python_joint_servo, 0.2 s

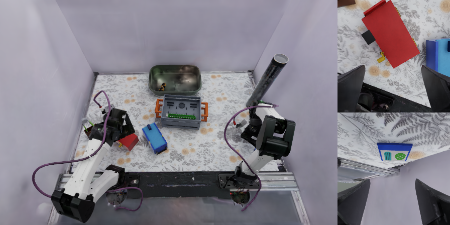R joints -16 97 59 -66 20 -56, 177 -447 65, -31 -27 -91, 67 -74 -1, 75. L joints -17 51 53 -62 -21 -37, 196 289 169, 56 22 -80, 42 -91 5, 93. Camera -196 38 975, 54 1 -84, 0 -100 -1
right.servo_j([-0.283, 1.686, 1.033, -1.160, 0.347, -0.979])
right.gripper.move(0.075)
left.servo_j([-0.300, 0.888, 0.933, -1.088, -0.374, -0.640])
left.gripper.move(0.093)

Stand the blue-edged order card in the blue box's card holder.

right.gripper.move(0.076)
left.servo_j([-0.092, 0.749, 0.888, -0.983, -0.178, -0.288])
left.gripper.move(0.094)
